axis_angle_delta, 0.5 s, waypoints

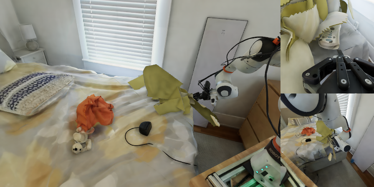R 673 -149 14, 67 60 -43, 63 -77 -9, 0. Camera -68 646 712, 75 -35 -56, -40 -91 4

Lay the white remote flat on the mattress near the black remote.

position: -1.3 2.8 0.4; rotation: 0.06 0.79 -0.61 0.2; gripper: 0.0
